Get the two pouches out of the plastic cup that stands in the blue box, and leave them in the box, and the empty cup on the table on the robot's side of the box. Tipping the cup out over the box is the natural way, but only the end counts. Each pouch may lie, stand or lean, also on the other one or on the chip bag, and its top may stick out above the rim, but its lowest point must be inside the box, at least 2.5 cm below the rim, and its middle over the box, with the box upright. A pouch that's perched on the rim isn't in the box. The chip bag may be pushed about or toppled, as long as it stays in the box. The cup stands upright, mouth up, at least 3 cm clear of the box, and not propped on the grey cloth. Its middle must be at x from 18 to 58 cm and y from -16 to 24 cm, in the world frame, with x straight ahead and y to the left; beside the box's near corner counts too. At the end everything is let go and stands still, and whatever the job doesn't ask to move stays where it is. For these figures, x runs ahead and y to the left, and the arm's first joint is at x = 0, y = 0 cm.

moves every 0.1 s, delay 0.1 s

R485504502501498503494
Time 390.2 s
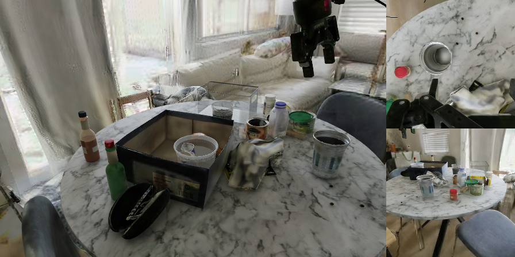C526 R572545398528596493423519439088e613455301

R471507505503496507494
R457510506504494510495
R464509504502495508500
R462511503502494509493
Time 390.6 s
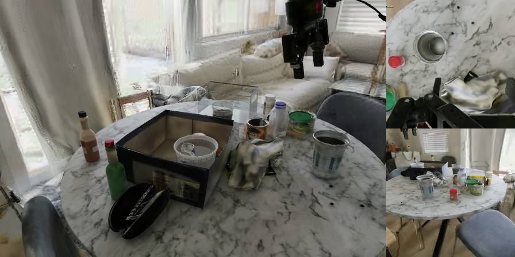C526 R565546400524597497424517437082e612455302

R460512505503494511493
R454514506504493513494
R465511503502494510500
R464512503503493510493
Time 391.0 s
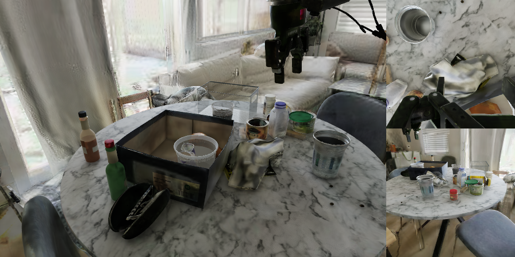C526 R554549402514599502426512434075e611455304

R461513504503493511493
R455515505504492513494
R465512503503493511500
R464514503503493511492
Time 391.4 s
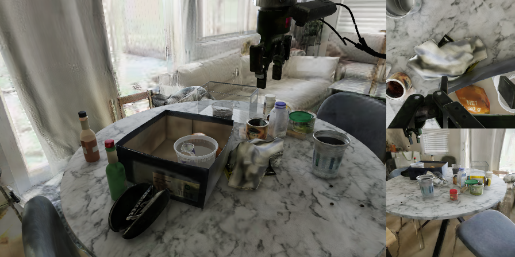C526 R543553404504600507429507430068e609455306

R462515504504492513492
R457516505505491514493
R455519505505490516492
R454521505506489517492
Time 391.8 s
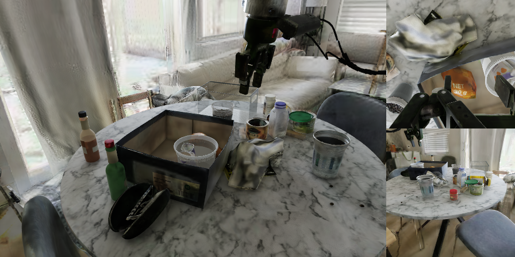C526 R530557406489599512435502424060e607456308

R461520505505490515492
R462522505506490516492
R462523506507489517492
R470519505506491514493
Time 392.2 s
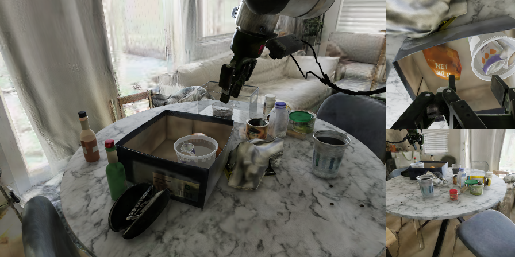C526 R517563408471594515443496418043e603457312

R471522506507490515492
R471522507507489516492
R477518506506491513492
R480520506507492512500
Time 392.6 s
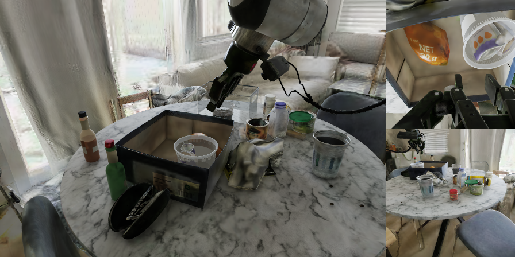C526 R509570409455588516452491413035e598458316

R481518506507492512500
R480516506507492513500
R484512508506493510500
R488510510506494508500
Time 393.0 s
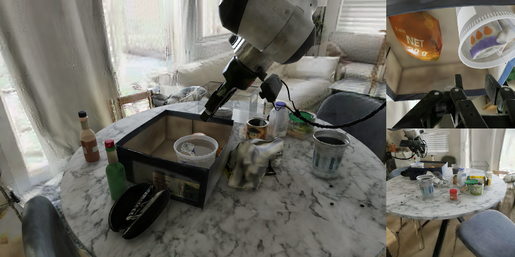C526 R504576408443581516460490409035e594460320

R490508511506495507500
R491507509505496507500
R491507507504496507500
R491507506504496507500
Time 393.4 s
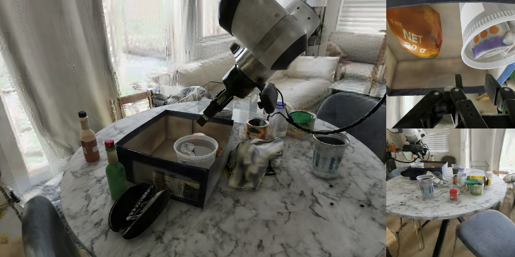C526 R503579410438576518463492407035e592462323

R491507506503495508500
R491506506503495507500
R493503506503496506500
R494500505502498504500
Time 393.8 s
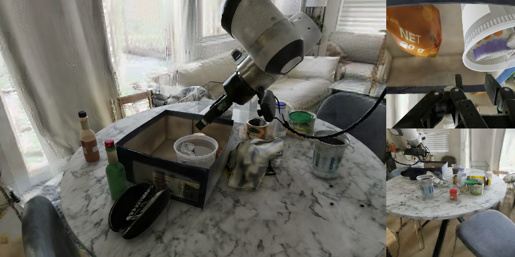C526 R501581410434573517467492406035e591463325

R495498504501498503500
R495497503
R495497503
R496497503
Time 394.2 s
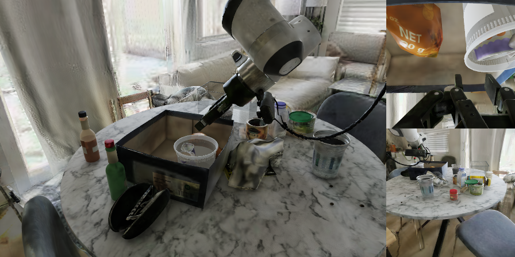C526 R501581410433572517468492406035e591463326

R497498503
R498499502
hold
hold
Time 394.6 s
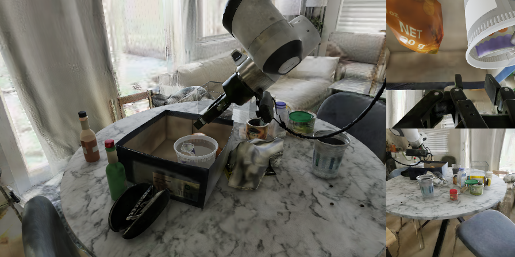C526 R500581411431571517469492405035e591464327

hold
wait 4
R501513500
R501526499
R501536499
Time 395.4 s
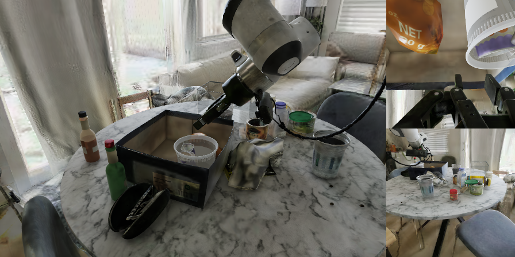C526 R500582411431570517469492405035e590464327

R501541500
R500533502
R499524503
R498512504
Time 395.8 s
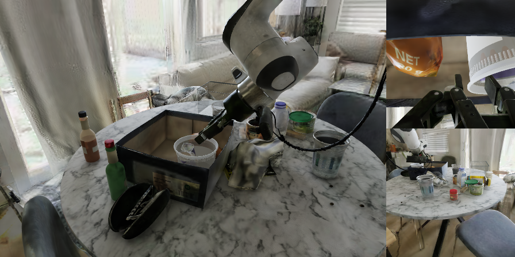C526 R501592410431571516469492405035e587467332

R498504503
R499500502
hold
R500500500501500500464
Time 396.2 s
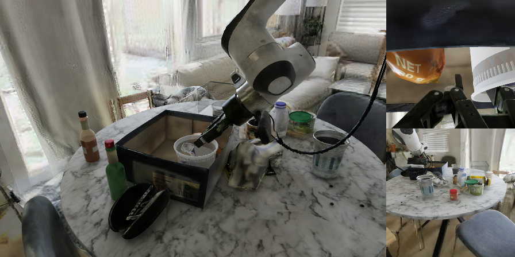C526 R500595411431571516469492405035e586468334

R500501500501500500464
R501501500500500500466
R501501500500500499477
R503484500500505499487
